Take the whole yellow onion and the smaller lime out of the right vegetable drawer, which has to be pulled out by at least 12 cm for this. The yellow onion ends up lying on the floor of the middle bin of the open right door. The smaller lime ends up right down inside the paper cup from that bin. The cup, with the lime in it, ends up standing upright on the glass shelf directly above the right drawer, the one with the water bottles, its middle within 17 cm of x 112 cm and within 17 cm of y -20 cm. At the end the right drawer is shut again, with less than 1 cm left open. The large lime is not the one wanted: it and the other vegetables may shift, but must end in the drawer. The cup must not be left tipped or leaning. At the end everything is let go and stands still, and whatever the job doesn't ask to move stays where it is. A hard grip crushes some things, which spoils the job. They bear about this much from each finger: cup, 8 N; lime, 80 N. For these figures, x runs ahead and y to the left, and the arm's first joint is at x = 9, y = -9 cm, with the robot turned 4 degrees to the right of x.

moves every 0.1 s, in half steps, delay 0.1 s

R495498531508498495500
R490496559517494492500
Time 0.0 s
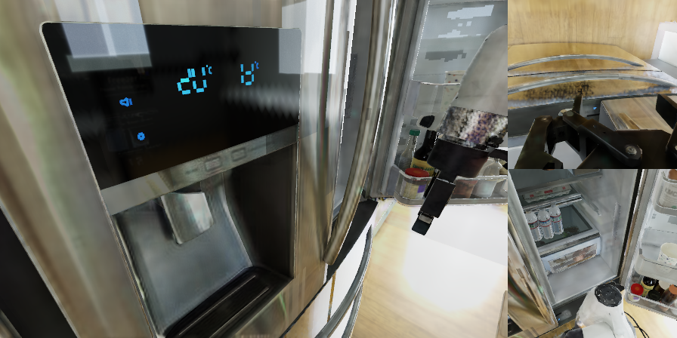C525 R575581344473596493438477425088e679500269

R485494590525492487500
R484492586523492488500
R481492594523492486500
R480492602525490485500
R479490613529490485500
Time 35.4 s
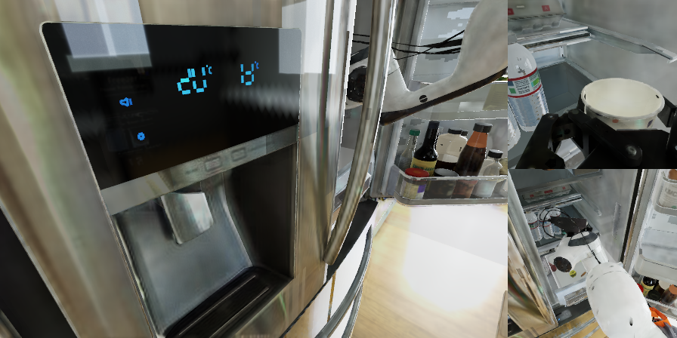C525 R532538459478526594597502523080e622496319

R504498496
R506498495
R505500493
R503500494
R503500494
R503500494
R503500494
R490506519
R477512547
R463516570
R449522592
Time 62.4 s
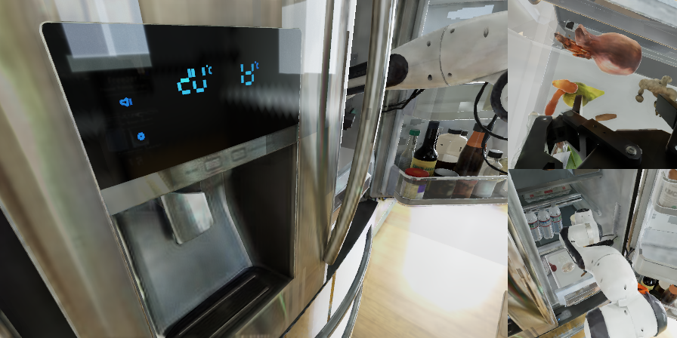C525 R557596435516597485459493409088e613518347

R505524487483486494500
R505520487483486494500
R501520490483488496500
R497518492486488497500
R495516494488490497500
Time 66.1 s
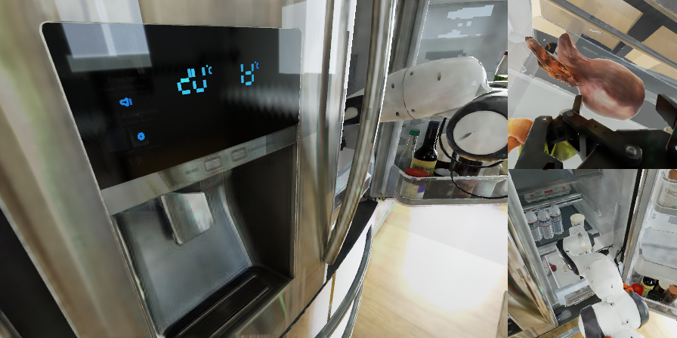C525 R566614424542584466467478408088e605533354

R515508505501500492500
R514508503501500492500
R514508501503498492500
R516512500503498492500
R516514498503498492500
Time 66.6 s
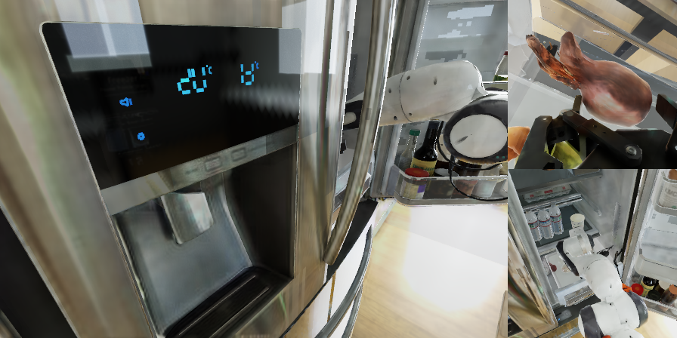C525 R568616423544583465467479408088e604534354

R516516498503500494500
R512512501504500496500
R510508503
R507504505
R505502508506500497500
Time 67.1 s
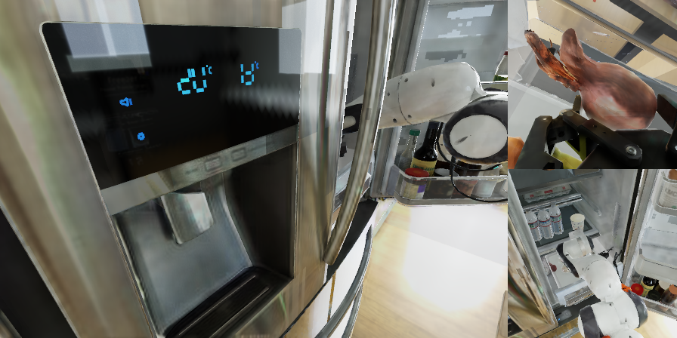C525 R569618422546581464467478408088e604534354

R505500508506500497500
R505500508506500497500
R503500508
R503498506
R502498502
R502496500
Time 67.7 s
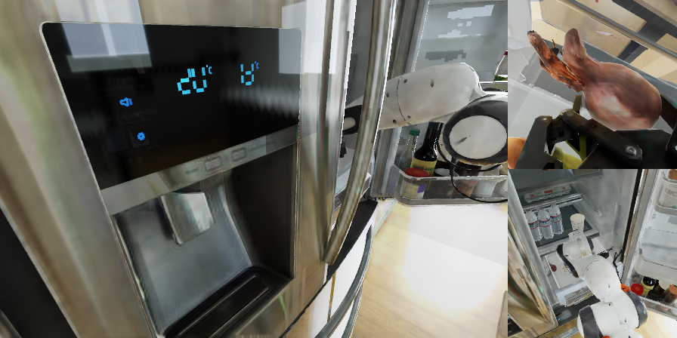C525 R570619423547581466467480408088e604534354

R502496498
R502496498
R502496498
hold
hold
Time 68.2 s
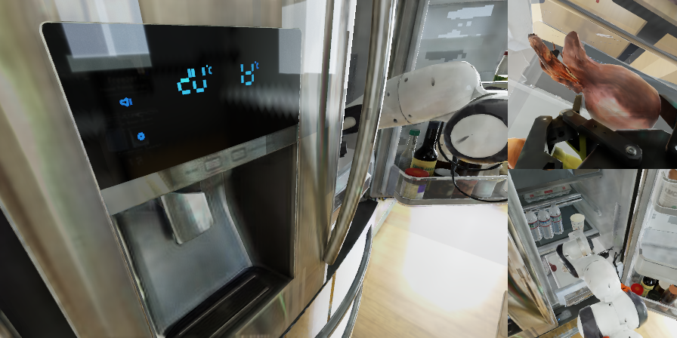C525 R570618423547581466467481408088e604534354

hold
hold
hold
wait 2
R498500502500500500460
R498500502500500500460
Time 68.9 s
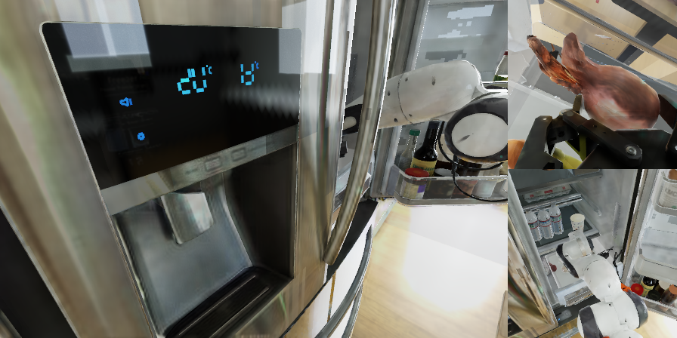C525 R570618423547581466467481407087e604533354

R498500502500500500460
R498502500500500500460
R500504500498500500460
R500504500498500500460
R500504500498500500460
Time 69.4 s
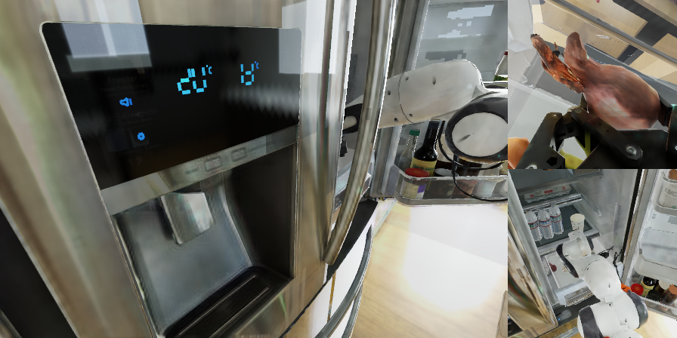C525 R570618423547582467467481407075e604533353

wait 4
R486488505500500504490
R475474511503500506490
R449462517512496521490
R426452519519494534490
R409444519525492546490
R408434509527492550490
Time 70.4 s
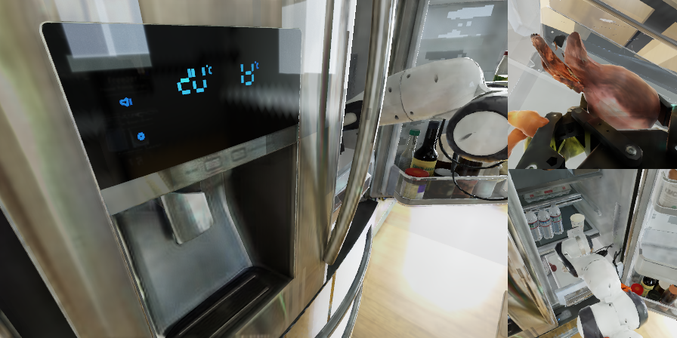C525 R563616427541587473470485406075e604531353

R420422502525494550490
R429416497523496546490
R445394493518500538490
R457376492513506529490
R465358491510510523490
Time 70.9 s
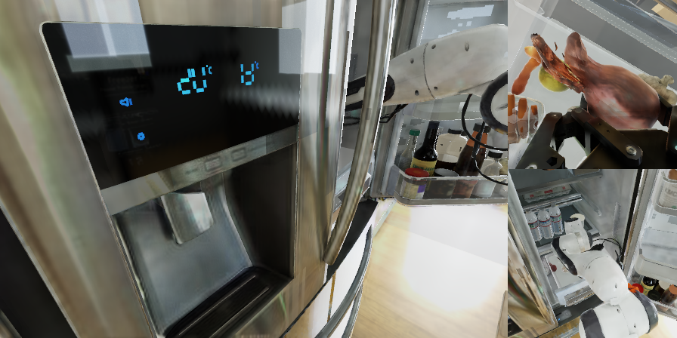C525 R547604431517598488475493403075e609520347

R465348493510514519490
R475344490510518519490
R484342483512520519490
R505346471516524522490
R526348459520528524490
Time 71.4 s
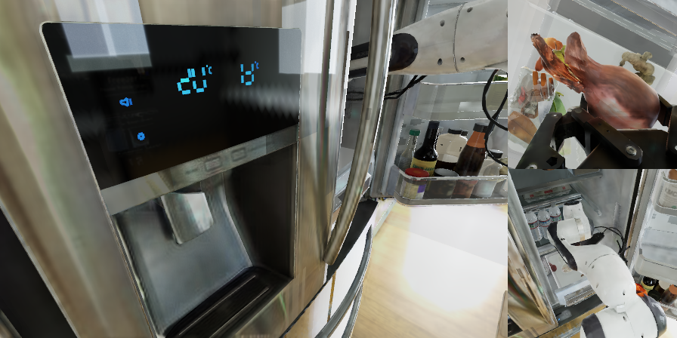C525 R543580432506600496468498405075e613512340

R551352447527530527490
R572358435533534529490
R587362421535534531490
R571406427524526524490
R575410422526526523490
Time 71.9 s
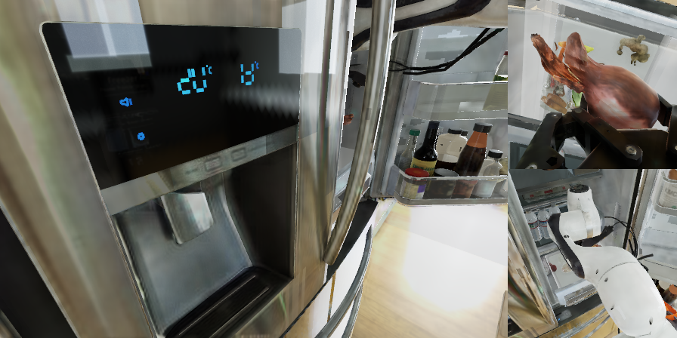C525 R549554428492599514452509413075e625497323

R575410426529528527490
R579396430535532531490
R587382423537532532490
R592374418539534532490
R597374420541534530490
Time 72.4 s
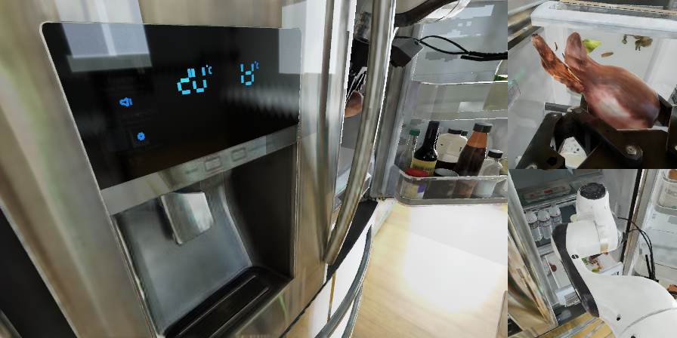C525 R561535419482592534435515425075e640490299

R599380426541534528490
R602390436543532526490
R605398445543530524490
R608410457540528522490
R613418465540528520490
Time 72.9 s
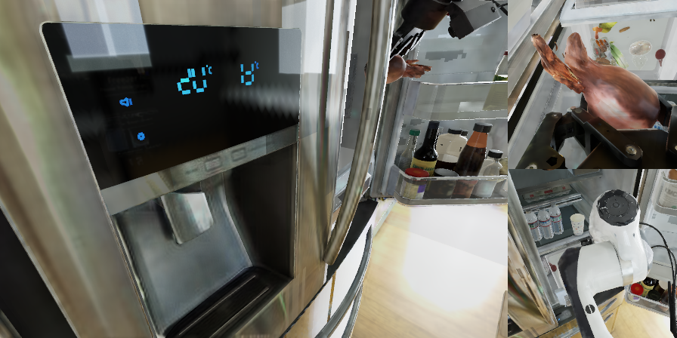C525 R577513409476578558420518443075e654492274

R610434477536524519490
R609448485534520515490
R592462491529516511490
R591474501527514507490
R591482507525512506490
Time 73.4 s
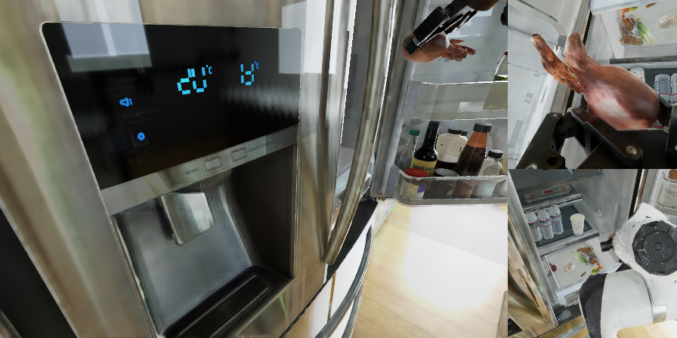C525 R596502407478564574411518457075e661498259

R592484513524510504490
R596490519524508502490
R597494521524506500490
R595498523522504498490
R578496516520502498490
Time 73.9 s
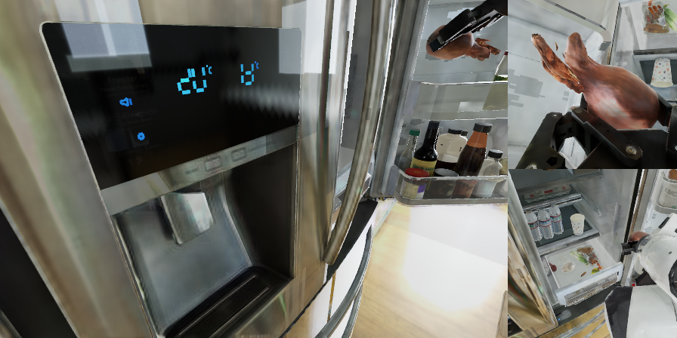C525 R614502412481554582408520466075e663502254

R568494513518502496490e498514476
R557492510516502496490e496512478
R551492507516502496490
R545490506514500497490
R537490504514500497490
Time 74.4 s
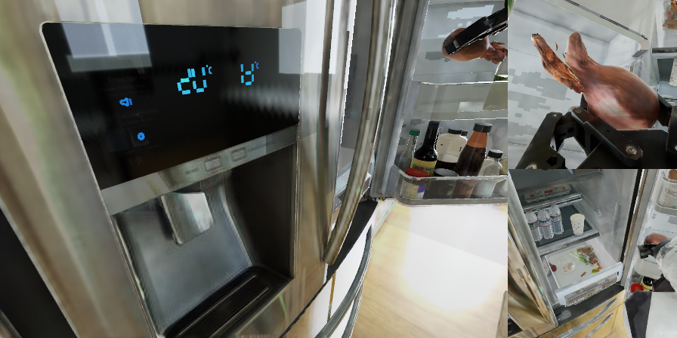C525 R624503416483550585407522469075e664503252

R530488501512498497490
R526488499512500497490
R526488499512500497490
R524488500512500497490
R526488499512500495490
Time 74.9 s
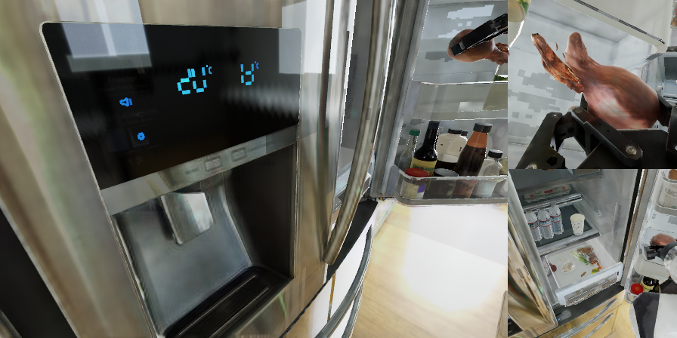C525 R629503418483548586407522470075e664503252

R522486498512500495490
R516486494510500495490
R509486493510498495490
R507486491508498495490
R507484491508498497490
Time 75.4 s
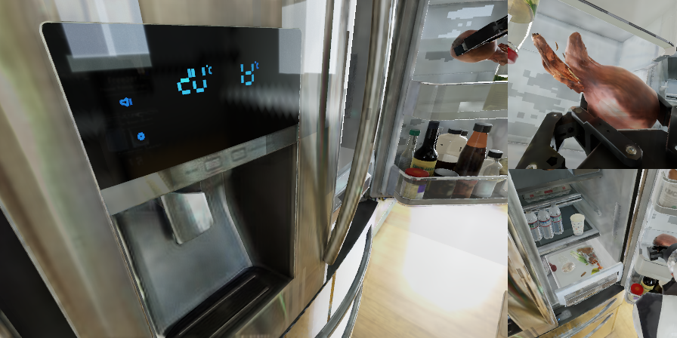C525 R631504418484546587407523471075e664503252

R507484491508498497490
R505488493508500497490
R503492494
R502498496
hold
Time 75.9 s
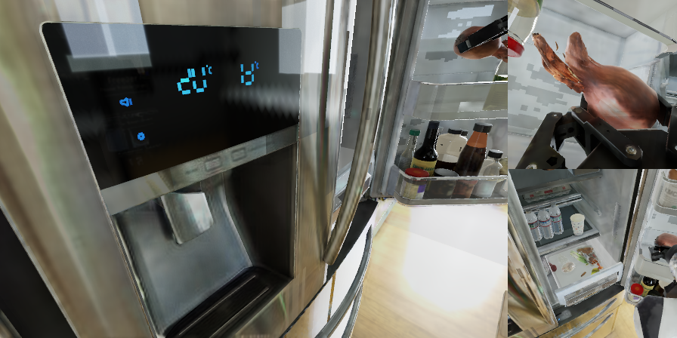C525 R632502417484543589408525471075e665504251

hold
hold
hold
hold
hold
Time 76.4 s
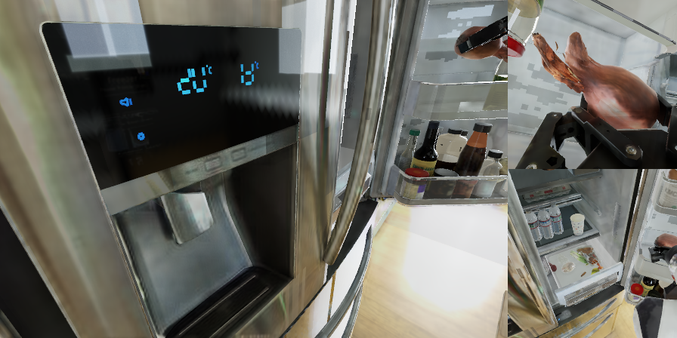C525 R632502417484543589408526471075e664504250

hold
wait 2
R495514529503504510490
R489530555506508518490
R485538568506510521490
R484550582507514525490
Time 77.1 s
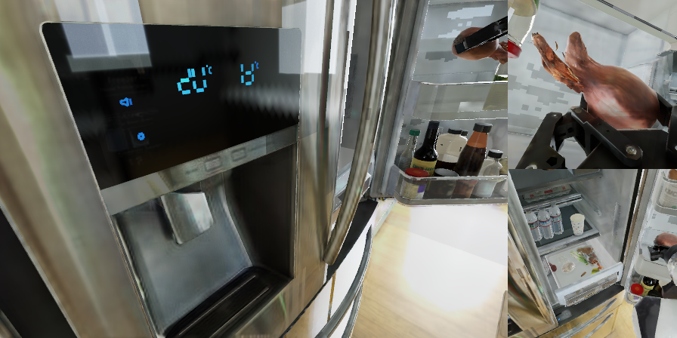C525 R631503420484540590406523473075e663502253

R485552588505516528490
R488544578505514526490
R496550577499516526490
R503552574492518525490
R506538558492514521490
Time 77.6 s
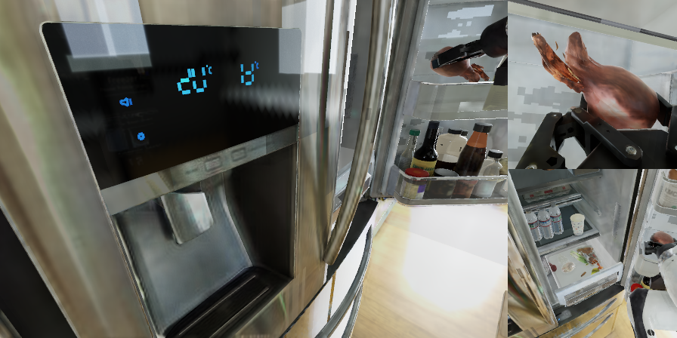C525 R629513433487536592402511482075e655495264

R516540555484516518490
R525542554476518517490
R522530544479514514490
R524536540471516511490
R519538534469516509490
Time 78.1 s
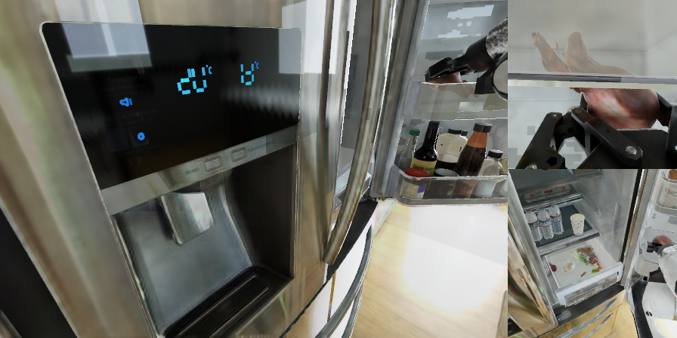C525 R634524441492545589400501491075e651492273

R517532526469514509490
R510530519469514507490
R505528514467512507490
R501526510469512507490
R499516508475510507490
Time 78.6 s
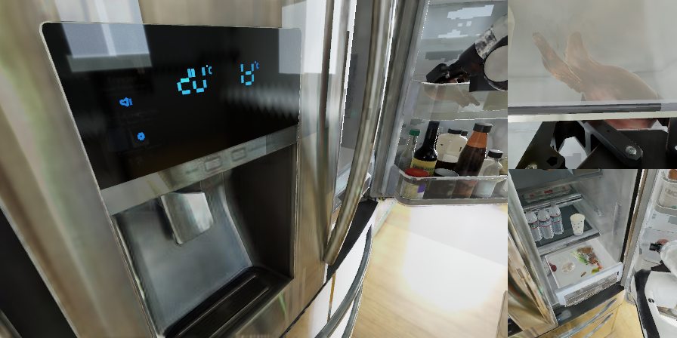C525 R638532444498560580400498499074e649490279

R497514506478510504490
R496512504478508504490
R494514503476508504490
R494512501476508504490
R494512501476508504490
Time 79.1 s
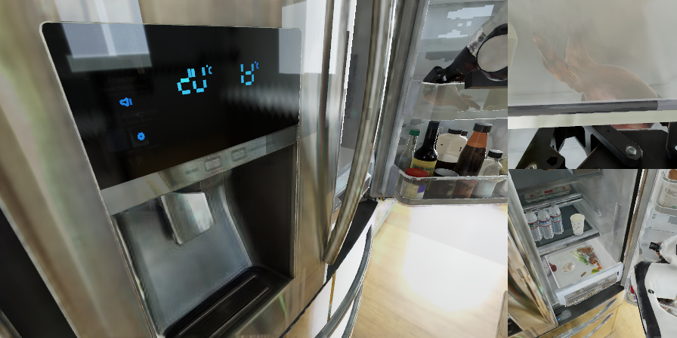C525 R638536444501570572400497504074e648490282

R494508501480508504490
R494502503486506503490
R492498503490504503490
R492496501492502503490
R494494499494502503490
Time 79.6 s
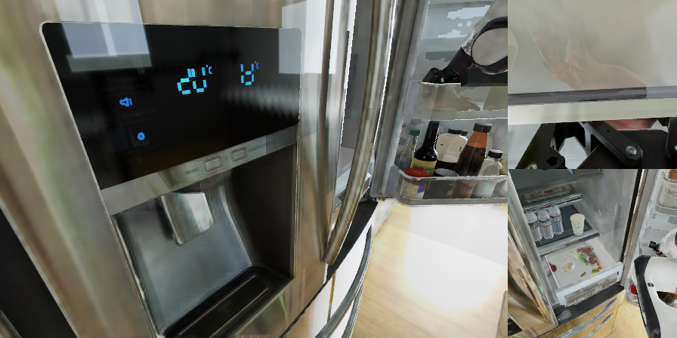C525 R638538444503575566400497507074e647489285

R494494499494502505490
R494494499
R494496501
R496498500
hold
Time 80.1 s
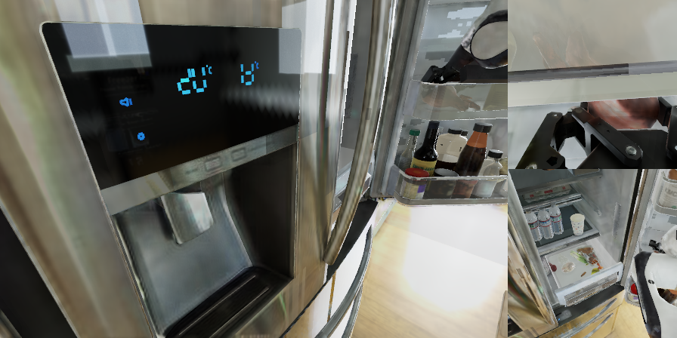C525 R638537444502577564400496509074e647489285

hold
hold
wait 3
R500500500502500500515
R500500500502500500515
R500500500502500500515
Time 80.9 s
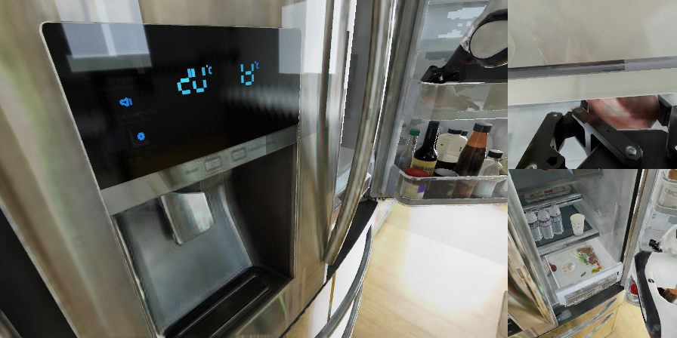C525 R638538444502577564400496509077e647489286

R500500500502500500508
hold
hold
hold
R500504498
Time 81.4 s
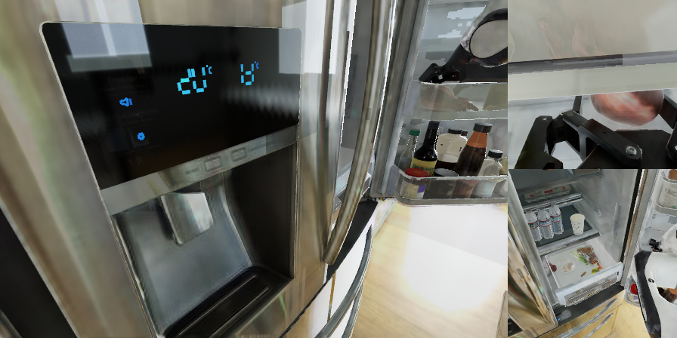C525 R638537444502577564400495509088e647489286

R500504498
R500506498
R500506496
R501478488514500501500
R502452480531502505500
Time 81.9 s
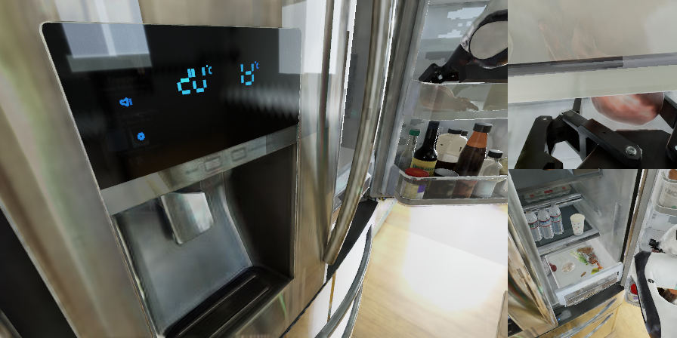C525 R637537445502576565400495508088e647489285

R500426458542502502500
R500414436546500499500
R496410404543496490500
R492408380539492484500
R495424374524492483500
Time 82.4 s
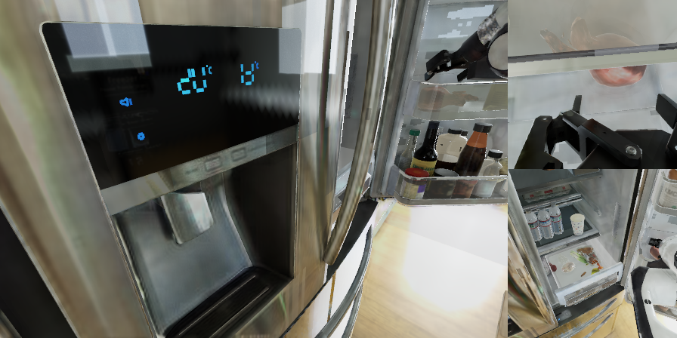C525 R635523439500557582400493505088e648492273

R502440375515492486500
R507454387505492487500
R507474413499492490500
R509482425493492493500
R508488437491492495500
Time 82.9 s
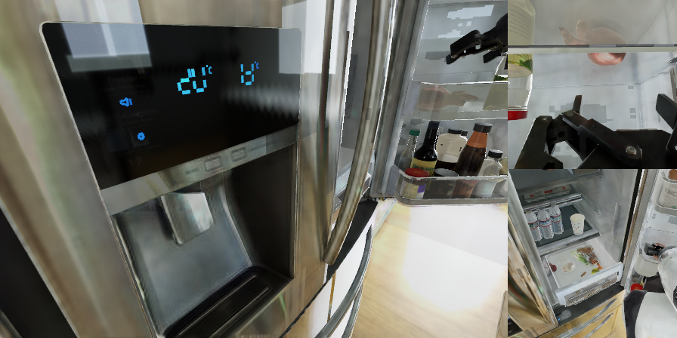C525 R634511421499548588400498500088e650500252

R509490445489494495500
R507490451492494497500
R506492457492494497500
R504494463492494497500
R503496468492494499500
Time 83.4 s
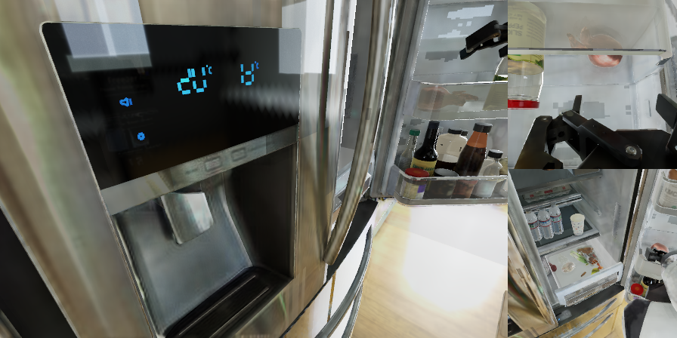C525 R635509413498551586400499498088e653505246

R503498472492494499500
R501496474492494499500
R501496474492494499500
R502496478494494499500
R500496484494494499500
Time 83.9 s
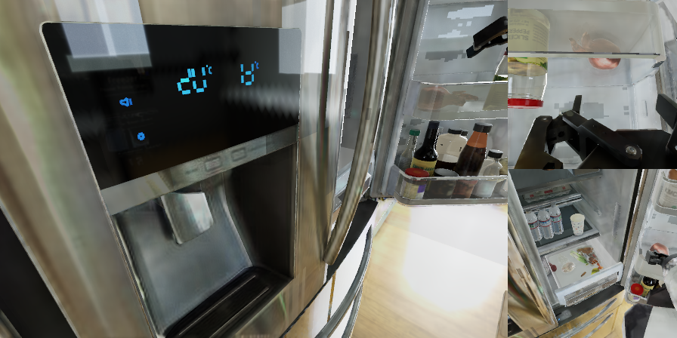C525 R635508409497552585400499497088e655507243

R501498488494494499500
R501500492494494499500
R501500494494496499500
R499500494496496498500
R499498494
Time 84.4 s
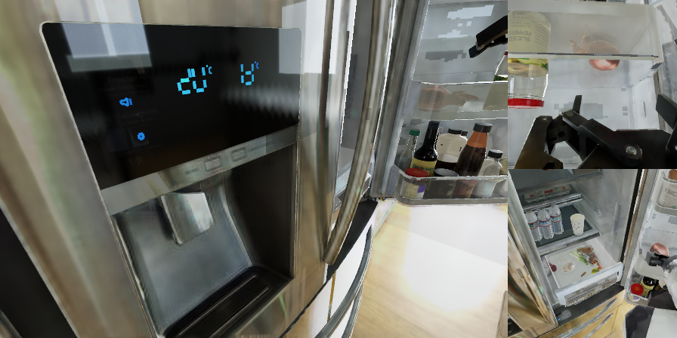C525 R635508408496553585400499496088e655508242

R500496496
R500496498
R500496500
hold
hold
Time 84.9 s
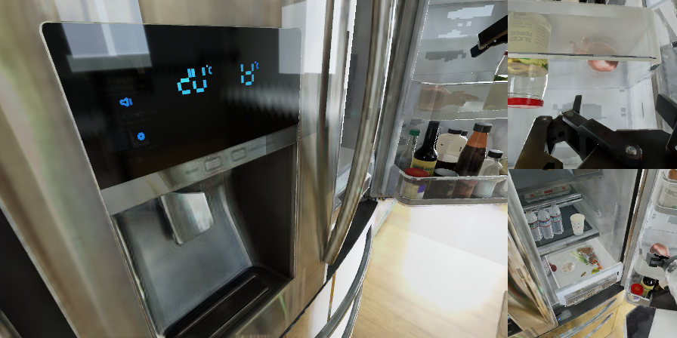C525 R635508407496554584400500495088e656509242

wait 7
R481522494492494499500
R462546484483488496500
R445564473479482494500
R451554477483484496500
R451558475481482496500
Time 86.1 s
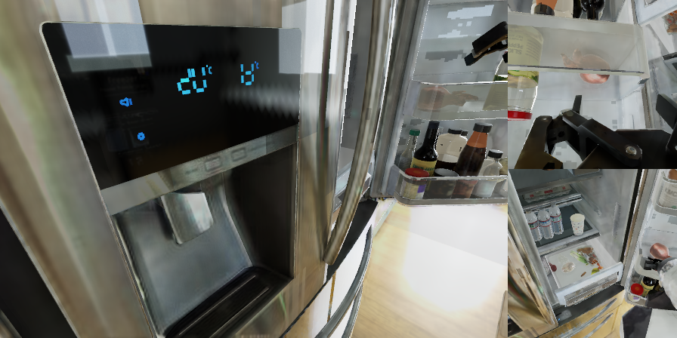C525 R630513404492560580401501490088e658509242

R451566471479482494500
R444574467477480492500
R453562475483484494500
R451562475483484494500
R449568473481482494500
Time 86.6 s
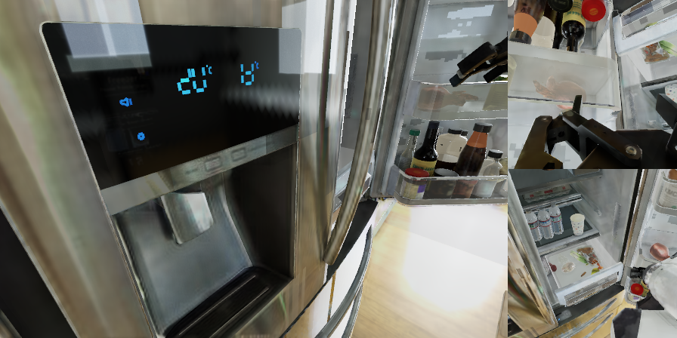C525 R620524399486571569403502477088e663508245

R445574469477480492500
R455562474483484494500
R453564477483484494500
R450568479483484494500
R443576476479482494500
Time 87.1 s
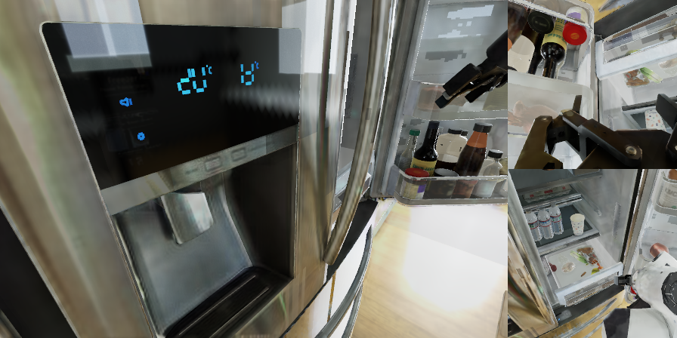C525 R612535395481579559406502467088e666507248

R456562482485486493500
R454564486485486493500
R453568489485486493500
R447578489483484494500
R459562492487488495500
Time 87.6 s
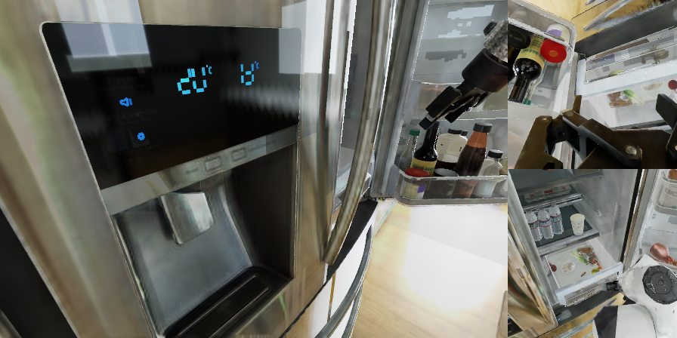C525 R602546391479585548410501457088e667503253

R458564498490488497500
R454566505492488497500
R446576507492486497500
R457560510496490498500
R456564519498490498500
